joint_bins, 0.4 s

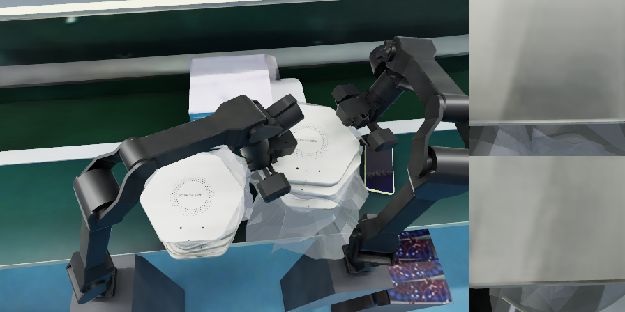R joints -11 97 80 -82 -15 -119, 273 -314 138, -9 28 -95, 96 29 -1, 69. L joints -63 117 104 -64 3 10, 196 -93 127, 6 -22 -97, -95 -30 1, 69. Camera -124 2 764, 50 -4 -86, -9 -100 0

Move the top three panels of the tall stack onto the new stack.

123 131 121 138 128 123 201 127 135 126 137 128 127 202
